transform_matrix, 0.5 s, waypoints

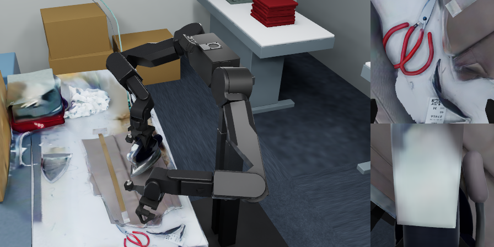R 394 -60 151, -1 3 -100, 69 -72 -3, 27. L 469 309 136, 19 -14 -97, -57 -82 1, 99. Base. Camera 680 1319 1219, -27 -78 -56, -94 33 0
right matrix: 0.721 0.693 -0.006 0.394 0.692 -0.721 0.031 -0.060 0.017 -0.026 -1.000 0.151; gripper: 0.027
left matrix: 0.800 -0.568 0.194 0.469 -0.550 -0.823 -0.141 0.309 0.240 0.006 -0.971 0.136; gripper: 0.099
base: 0.000 0.000 0.000

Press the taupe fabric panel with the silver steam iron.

right matrix: 0.723 0.691 -0.005 0.387 0.691 -0.723 0.013 -0.142 0.006 -0.013 -1.000 0.136; gripper: 0.000
left matrix: 0.800 -0.567 0.194 0.469 -0.550 -0.824 -0.141 0.309 0.240 0.006 -0.971 0.135
base: 0.000 0.000 0.001
